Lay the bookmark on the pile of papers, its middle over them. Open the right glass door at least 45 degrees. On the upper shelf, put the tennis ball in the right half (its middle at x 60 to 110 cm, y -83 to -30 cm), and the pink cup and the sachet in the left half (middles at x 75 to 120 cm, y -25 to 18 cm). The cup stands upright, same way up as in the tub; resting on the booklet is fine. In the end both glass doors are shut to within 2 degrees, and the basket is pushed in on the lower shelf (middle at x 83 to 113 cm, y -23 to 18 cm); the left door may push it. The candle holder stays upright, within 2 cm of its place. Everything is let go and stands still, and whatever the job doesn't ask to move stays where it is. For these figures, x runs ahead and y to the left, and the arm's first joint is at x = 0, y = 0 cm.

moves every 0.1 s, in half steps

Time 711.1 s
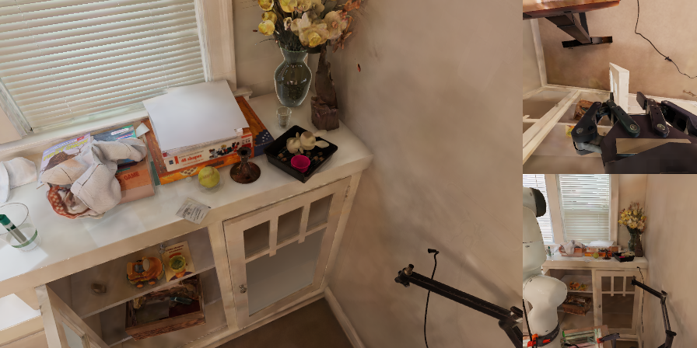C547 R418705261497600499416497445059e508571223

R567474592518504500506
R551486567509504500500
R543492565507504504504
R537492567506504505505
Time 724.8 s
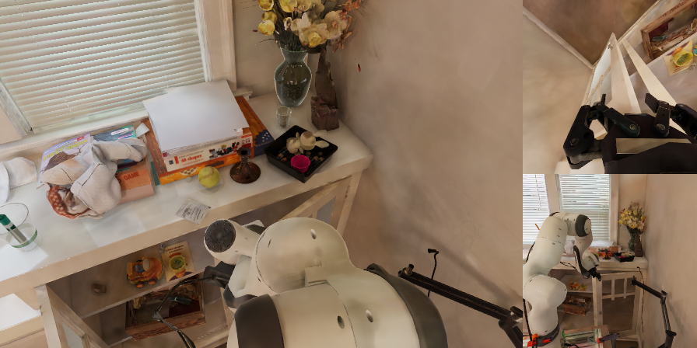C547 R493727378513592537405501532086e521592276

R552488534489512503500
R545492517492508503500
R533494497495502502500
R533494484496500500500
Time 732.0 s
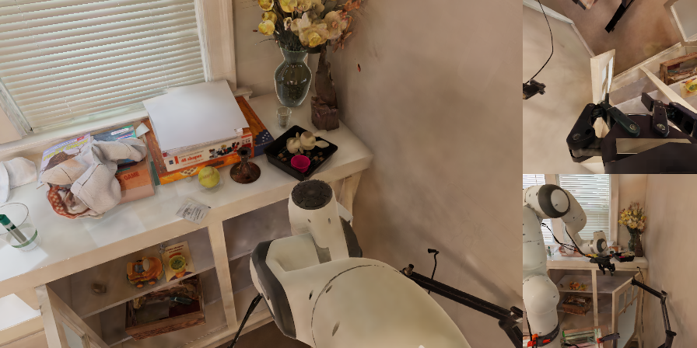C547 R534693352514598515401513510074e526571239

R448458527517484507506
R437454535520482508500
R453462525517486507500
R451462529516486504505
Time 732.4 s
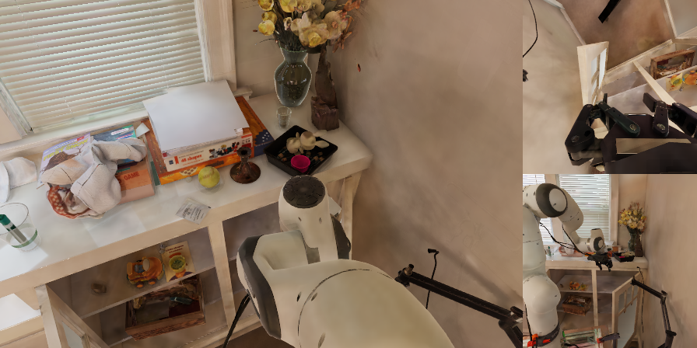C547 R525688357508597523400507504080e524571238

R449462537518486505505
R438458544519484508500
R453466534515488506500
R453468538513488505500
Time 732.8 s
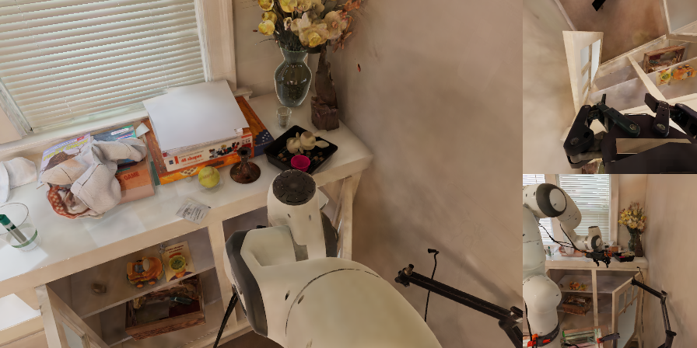C547 R516683362503595530400504498085e523570237

R449470546513486505500
R437468555515486506500
R452478545513488505500
R451482551513488505500
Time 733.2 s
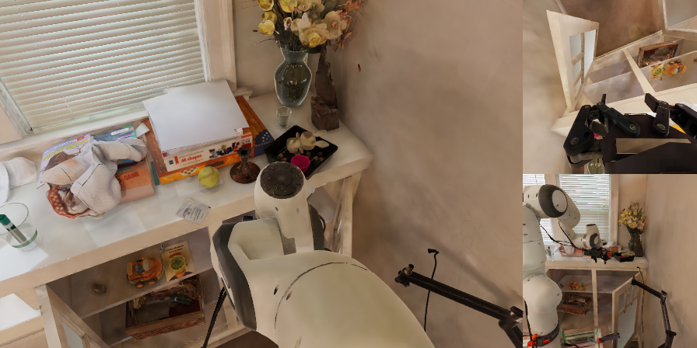C547 R508679368499594535400502492085e523571239

R448482556513488505500
R438478567513488505500
R452484554512490504500
R450486557510490503500
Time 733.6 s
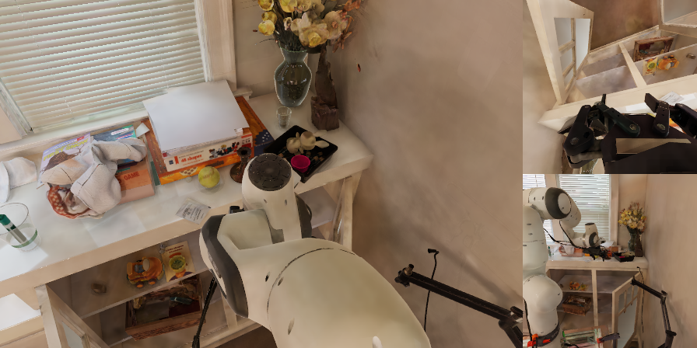C547 R499676374494592539401499488085e523572243

R449486563511490501500
R440482572511488501500
R455488560512492499500
R453488564512494499500
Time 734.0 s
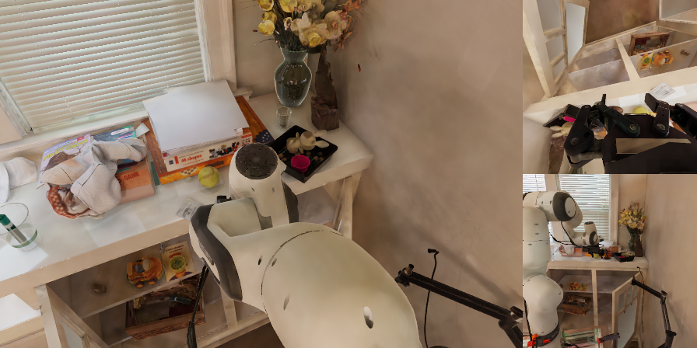C547 R491673382491591542402498482085e523574249

R450488569512494499500
R440484575512492499500
R453488564509494500500
R452488565509494500500
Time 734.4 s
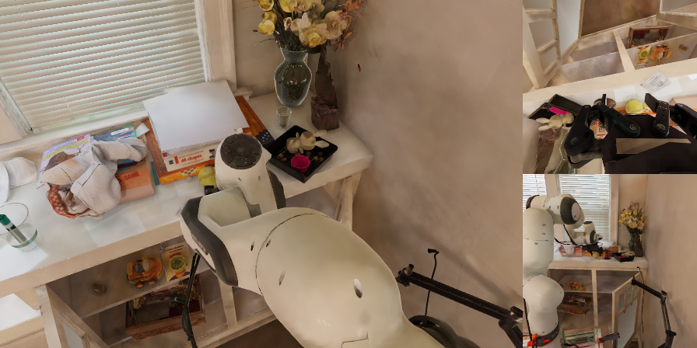C547 R482671390489589544402498478085e523577255

R450488569509494500500
R447486571510494498500
R455488560510494498500
R462490555507496499500
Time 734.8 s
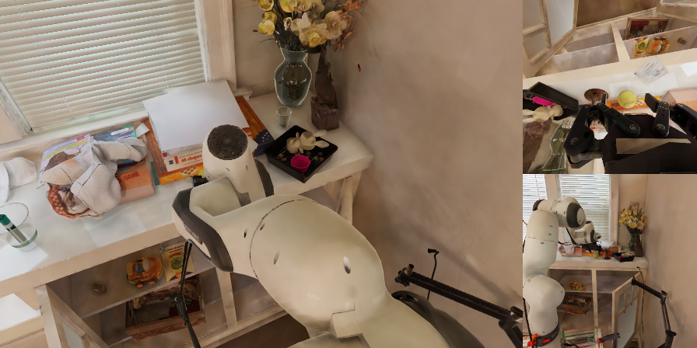C547 R474670397486587547403498474085e522580262

R470492550505496498500
R476490546505498498500e485522533
R479492541506498497500e485520528
R484492535505498496500
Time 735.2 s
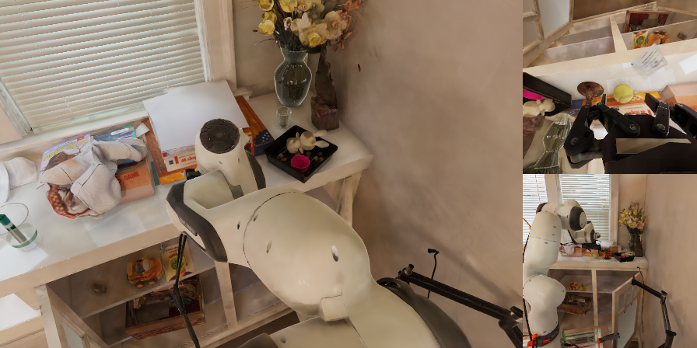C547 R468669403484586549404498472085e521583266

R487494529
R495494527
R498494526505500496500
R499494524505500496500
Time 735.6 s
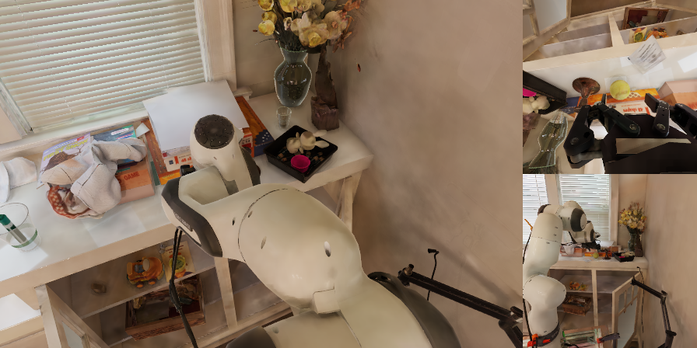C547 R465668405483585549404497471085e520585268

R499496524505498496500
R501496521505500496500
R507498517503500495500
R510498512503500495500
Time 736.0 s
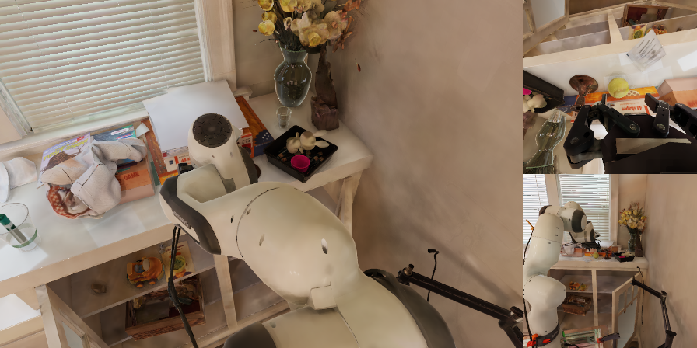C547 R464668407482585550404497471085e519586269

R512498511503500495500
R513498509503500495500
R511498508503500495500
R511498506
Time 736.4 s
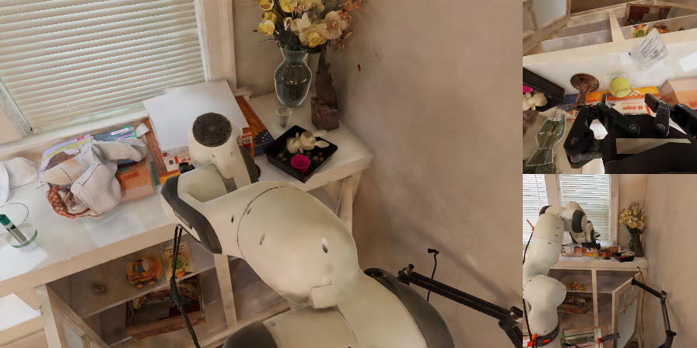C547 R465667407483585550405499470085e519586270

R507498504
R504500502
hold
hold
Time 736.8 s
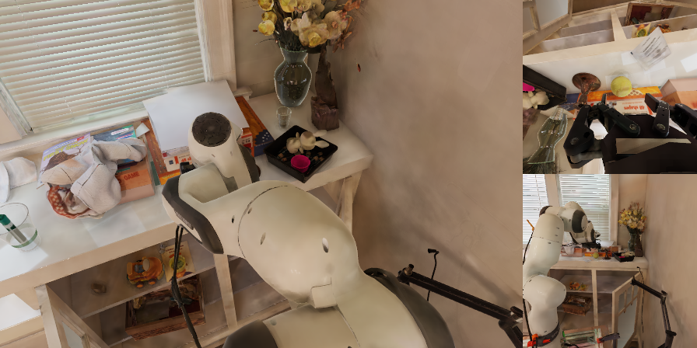C547 R465667408484585551404500470085e519586270

hold
R500506504
R498514508
R494532520
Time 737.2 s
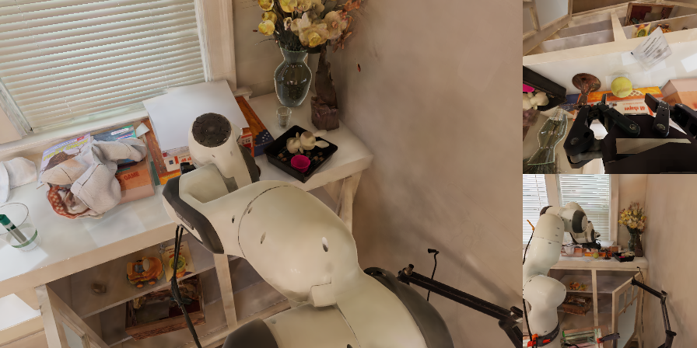C547 R465668408484585550404500471085e519587271

R490548528
R489540526
R484542530
R483534532
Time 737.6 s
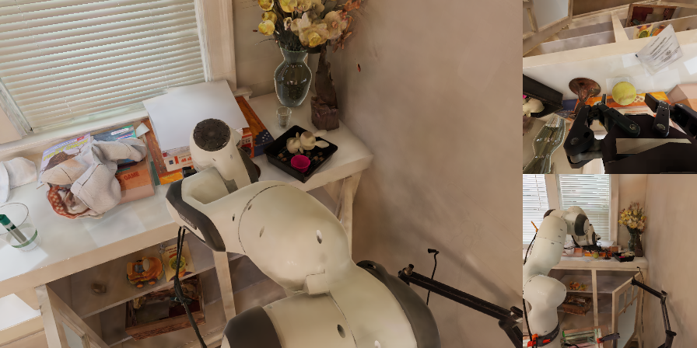C547 R465675411485586549404500471085e519590275

R483530532
R486522527
R487518525
R488514523
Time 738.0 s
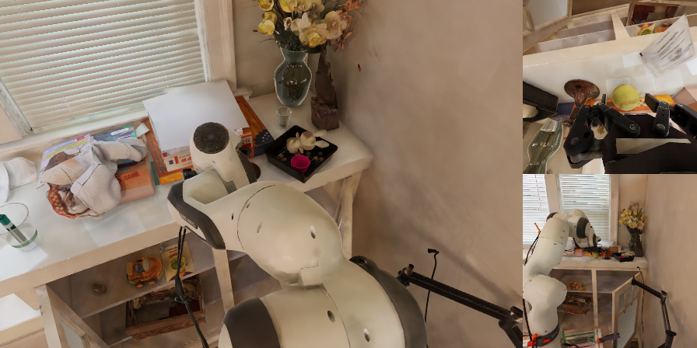C547 R464680414485586549404500471085e518594278

R487512520
R487512520
R488512519
R488514519
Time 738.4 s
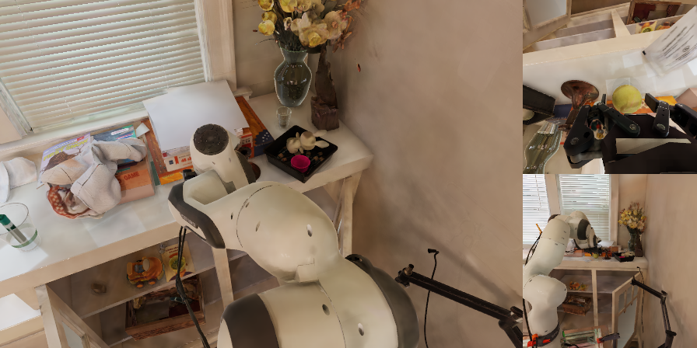C547 R464682415485586549404500471085e517596280

R489510517
R491504513
R492500511
R493496510
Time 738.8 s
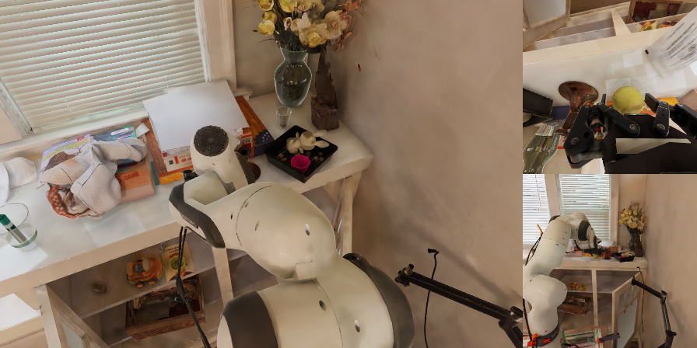C547 R463684416485586549404500471085e517597281

R492496507
R492496507
R494498503
R496500503
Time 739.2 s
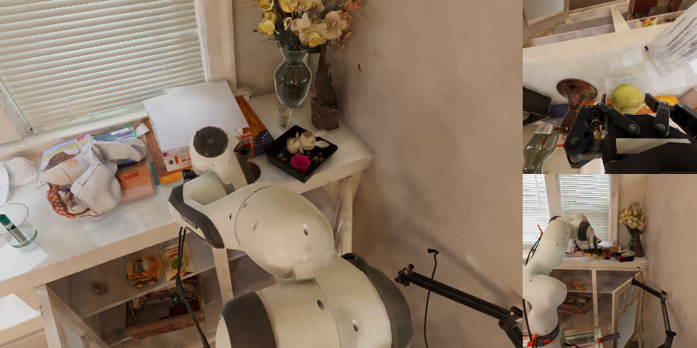C547 R462683417484585550404500471085e517597281

hold
hold
hold
hold
hold
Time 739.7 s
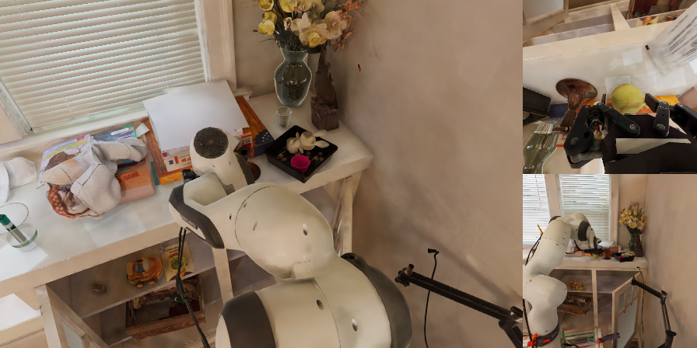C547 R462683417484585551404500471085e517598281

R501500498500500500460
R501500498500500500460
R501500498500500500460
R501500498500500500460
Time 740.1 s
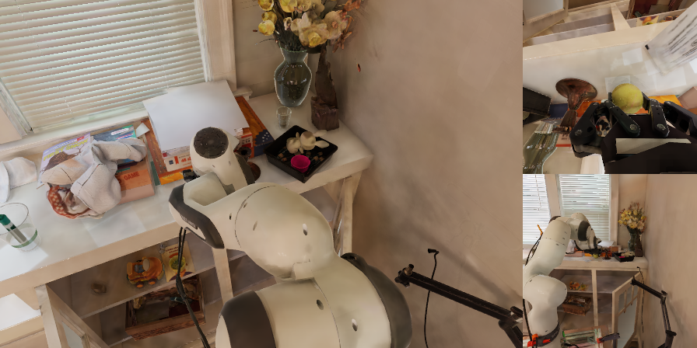C547 R462683417484585551404500471062e517598281

R501500498498500499460
R501500498498500499460
R501500498498500499460
hold
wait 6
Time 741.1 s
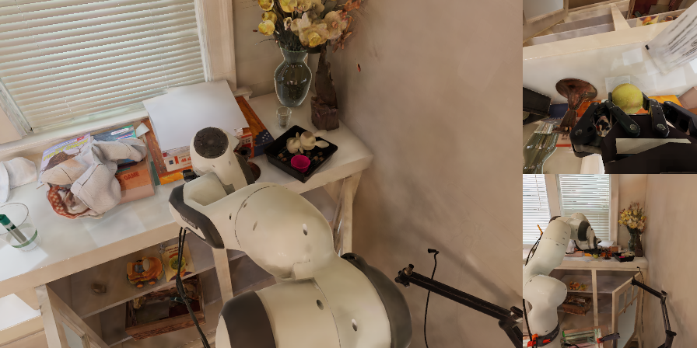C547 R462683417484585551404500471062e517598281

hold
R501492498
R501484498
R500464496
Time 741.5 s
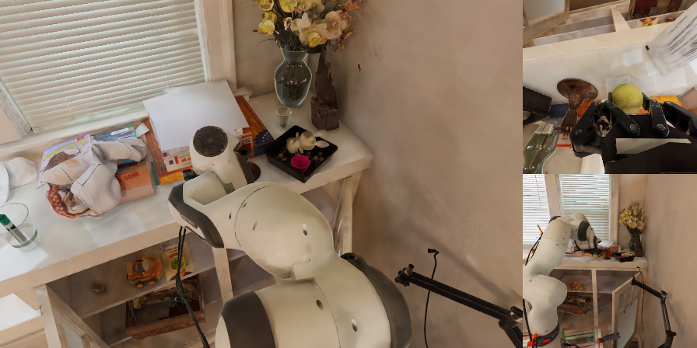C547 R463683417485585550404500471062e517597281

R501442494
R509422473
R519408451
R519430451
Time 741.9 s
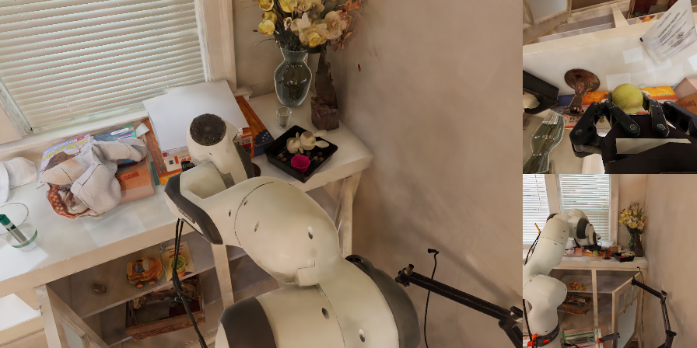C547 R464673416486585551404501472062e517594278

R517458455
R510486464
R505500473
R501504480
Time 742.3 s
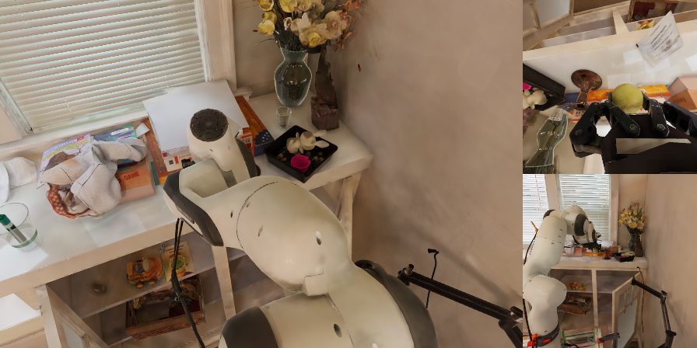C547 R465670413486585550404501472062e518590274

R502498488
R501492494
R498490499
R497492501
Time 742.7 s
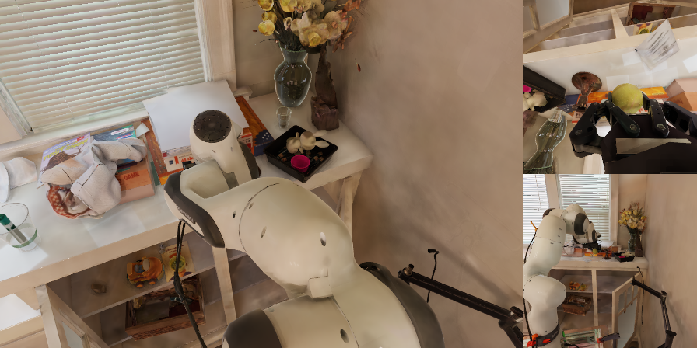C547 R466670411485586550404500471062e519589273

R496498503
R498500504
R498502504
R500502504
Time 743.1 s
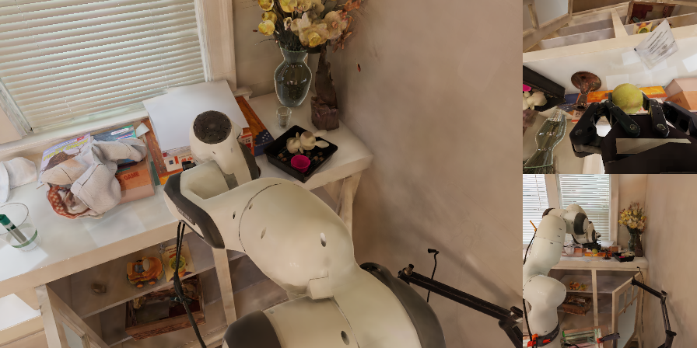C547 R465669411484585550404500471062e519589273

R500502504
R500502504
R500502504
R498502504
R498502504
R498502504
R498502504
R498502504
R498502504
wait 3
R500498504
R500498504
R507498495
R515500488
R538504466498504499490
R558510445495504497490
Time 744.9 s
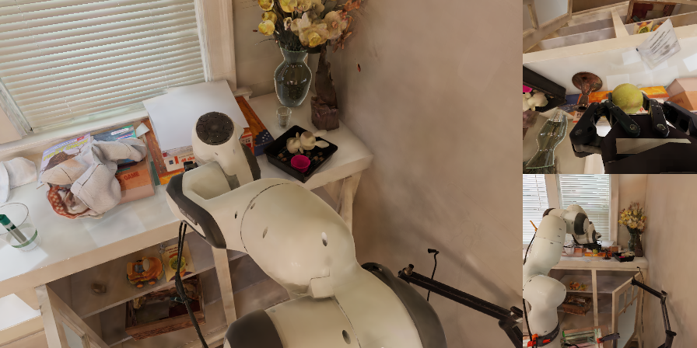C547 R467670411484585550404499471062e520588272

R557508439495504497490
R564504425493504496490
R566502413493504496490
R572504402493504496490
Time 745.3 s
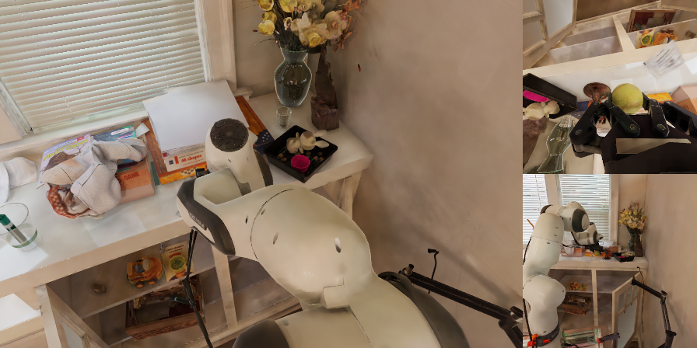C547 R476672405486587548403499474062e522585268

R558502415493502496490
R561510414493502496490
R562516413493502496490
R563522414493502496490
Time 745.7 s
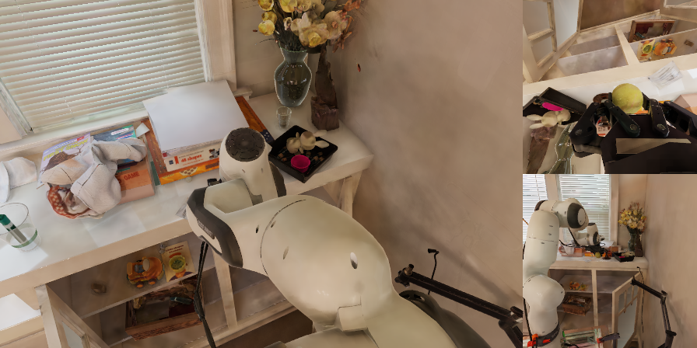C547 R484674397488588545403499476062e524580262

R563536418496502495490
R560550423496502495490
R548548435
R538560445
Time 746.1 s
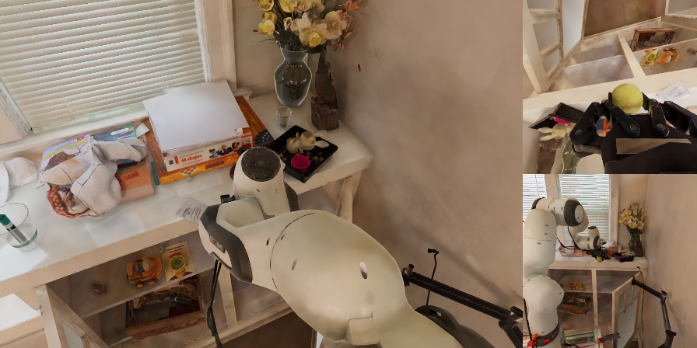C547 R492682389489589544403499477062e525578258

R531570458496500498490
R527574467
R523586478
R520592488
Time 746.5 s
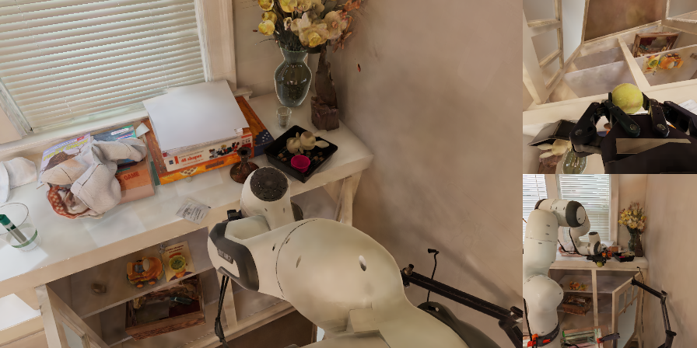C547 R495693386489590542402498478062e526580261

R517600493
R509576496
R505576496
R504578497
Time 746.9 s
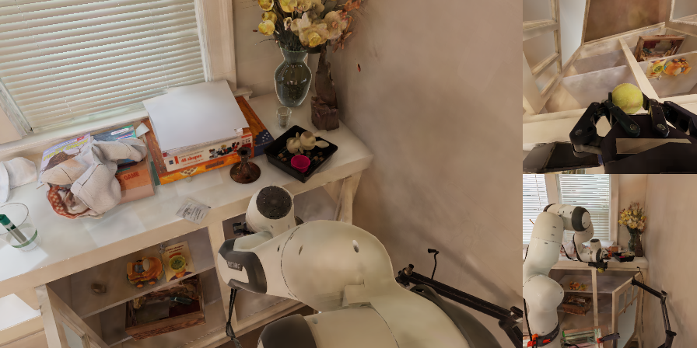C547 R498706386489590542403499477062e527584268

R505586498
R503568499
R504572502
R503576506
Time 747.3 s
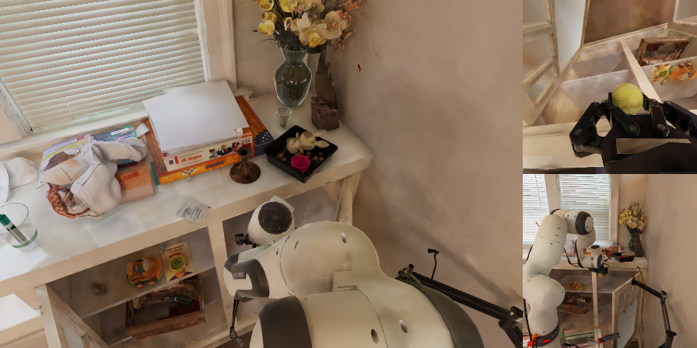C547 R499717385489590542403499477062e526589274

R504586509499500497490
R503568508
R499572515
R497576523503500499490
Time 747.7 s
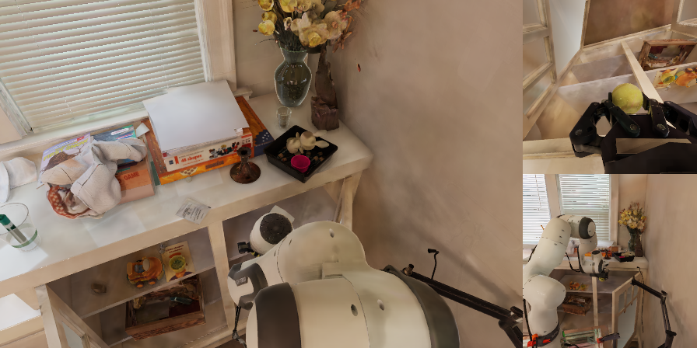C547 R500728386490591541403499477062e525596280

R497582528
R492588537506500501490
R489590546506498501490
R487586550509498500490
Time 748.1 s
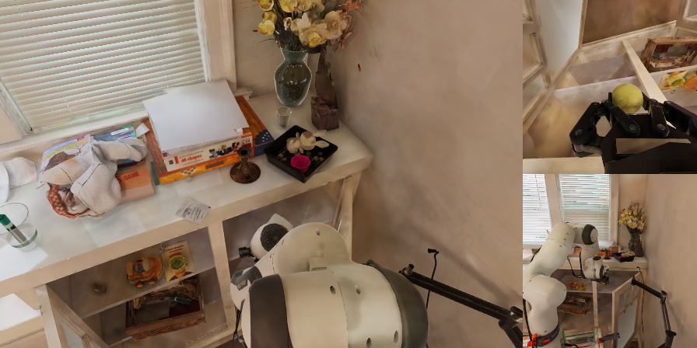C547 R500741390489590543403499477062e523606288

R484580561511498501490
R479576570512498502490
R474572575512498502490
R473568581514498503490
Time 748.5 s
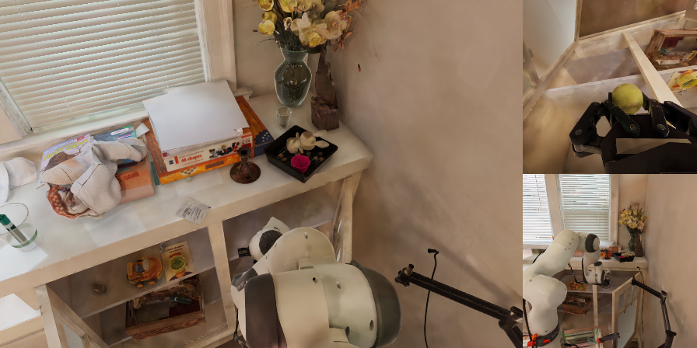C547 R497751398488587548403499476062e521618294

R472566584514498503490
R470564588517498502490
R476550571512498502490
R475550570512498502490
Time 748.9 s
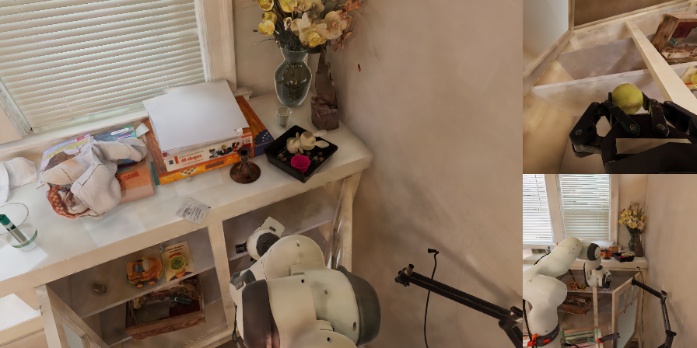C547 R494760408486584553403500475062e520632299

R474552575514498503490
R473556583516498504490
R472562580514498503490
R474562572510498503490
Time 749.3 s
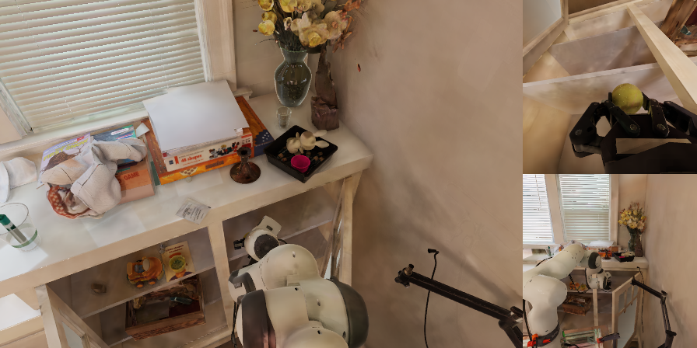C547 R491767417485580558403500475062e519646301

R477558560506498501490
R484544548
R492536541
R497530537
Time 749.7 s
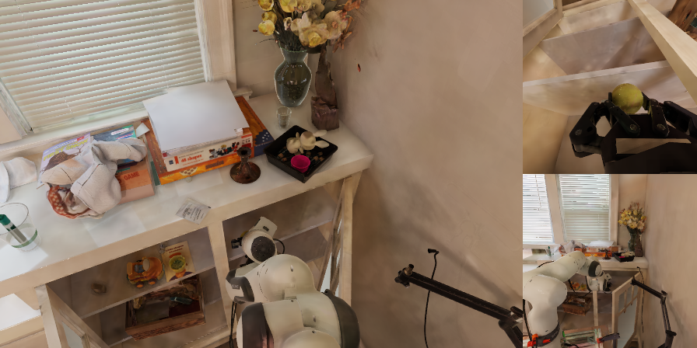C547 R488773423484579559403500475062e518659300

R498526530
R499524527
R500522522
R501522521
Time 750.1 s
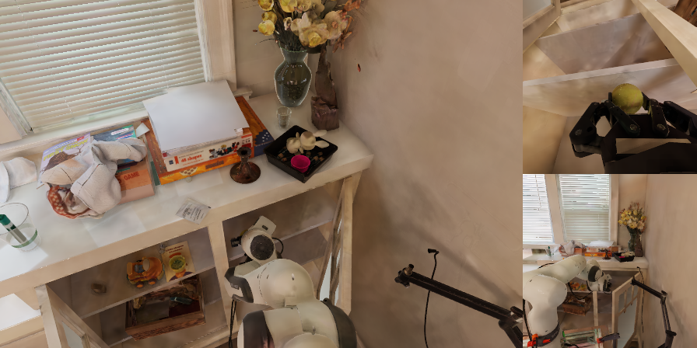C547 R488776426484579560403500475062e518666299

R501522519
R501520516
R502516513
R502512510
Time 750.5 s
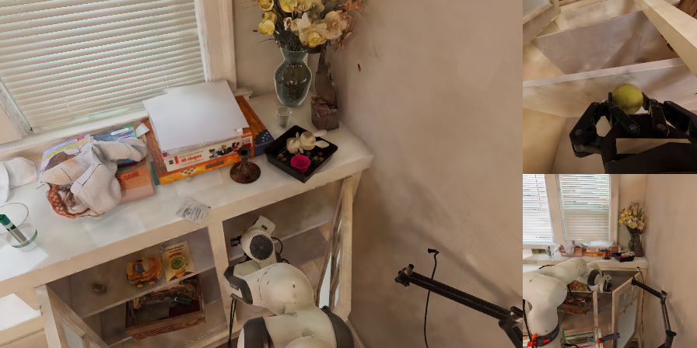C547 R487778428484578560403500475062e518671298

R503508506
R504506505
R505504503
R504504502
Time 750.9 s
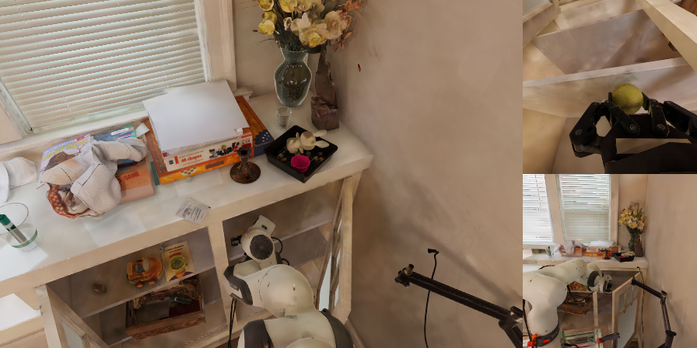C547 R487779429484578560403500475062e518673298

R504502502
R502502501
hold
hold
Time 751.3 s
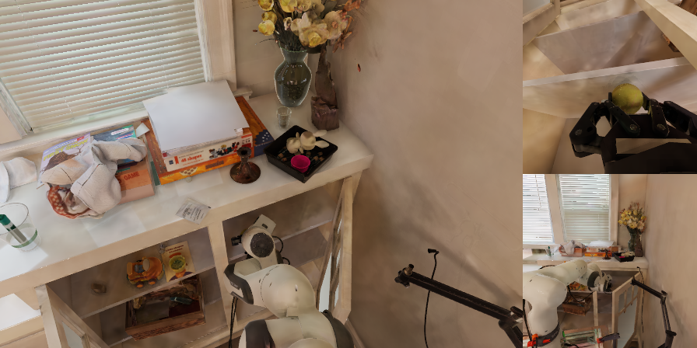C547 R488779429484579559403500474062e519673297

hold
hold
hold
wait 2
R498500499500500500522
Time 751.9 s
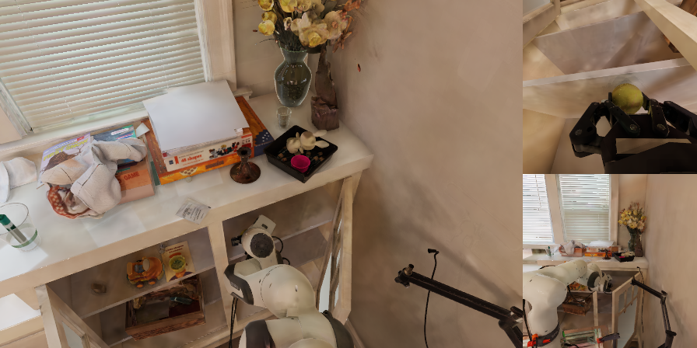C547 R488779429484579559403500474062e519674297

R499500497500500500522
R499500497500500500522
R501500498500500500515
R501500498500500500506
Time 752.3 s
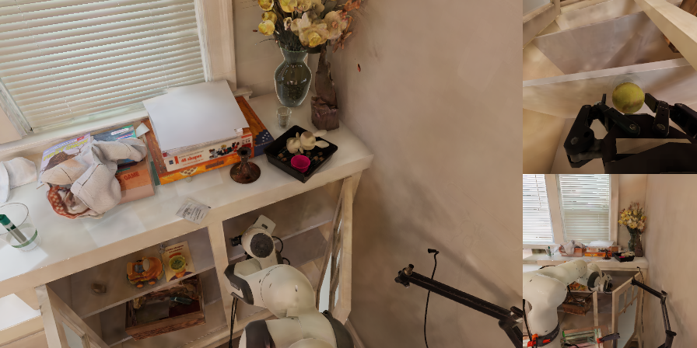C547 R488779429484579559403500474084e519674297

R501500498
R501500498
hold
R501500498
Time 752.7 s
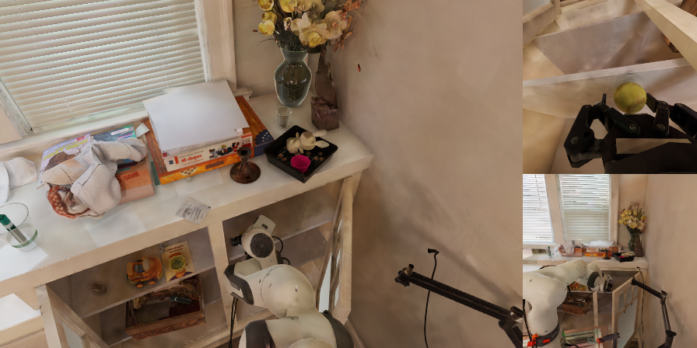C547 R488779429484579559403500474083e519673297

R501500498
R501500498
R501500498
R501500498
R501500498
R501500498
R500500500
R500498500
hold
R500492496
R502488492
R507472479
R510456469
